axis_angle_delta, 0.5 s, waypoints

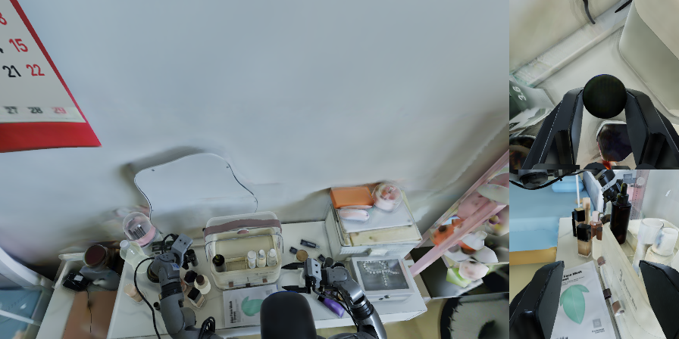R 220 -31 231, 12 98 -14, 99 -12 0, 56. L 367 301 132, 51 -36 -78, -58 -81 -2, 28. Camera -64 76 1107, 65 -4 -76, -7 -100 -1

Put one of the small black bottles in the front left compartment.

right rotation: -0.16 0.65 0.75 0.1; gripper: 5.7
left position: -8.1 -2.1 11.8; rotation: 0.33 0.53 -0.78 9.4; gripper: 0.0
